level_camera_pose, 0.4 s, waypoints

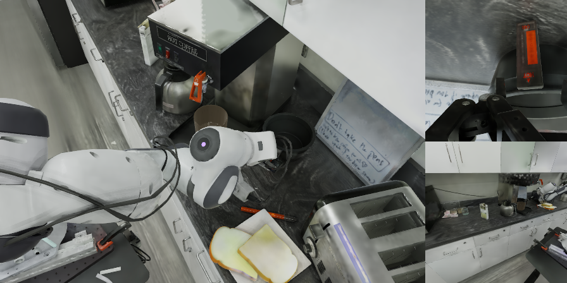R 167 735 567, 54 70 47, -66 0 75, 53. Camera 830, 0 77 64, 100 0 0
R542684392554570547434500575053

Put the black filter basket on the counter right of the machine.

R540682391554570547434500575053
